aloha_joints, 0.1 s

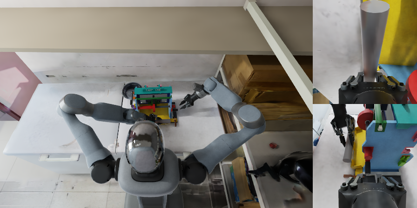R joints -111 -39 65 83 65 1 -66, 494 -213 155, -3 57 -82, 100 5 0, 31. L joints 119 58 -69 -120 104 -3 1, 409 -69 81, 25 -69 -68, 95 3 31, 30. Camera -174 -43 1177, 56 1 -83, 1 -100 -1
[2.079, 1.016, -1.200, -2.092, 1.812, -0.059, 0.026, 0.29, -1.943, -0.687, 1.143, 1.453, 1.130, 0.017, -1.150, 0.30]

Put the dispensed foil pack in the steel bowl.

[1.957, 0.972, -1.242, -2.196, 1.746, -0.121, 0.013, 0.22, -1.943, -0.687, 1.143, 1.453, 1.130, 0.017, -1.150, 0.32]
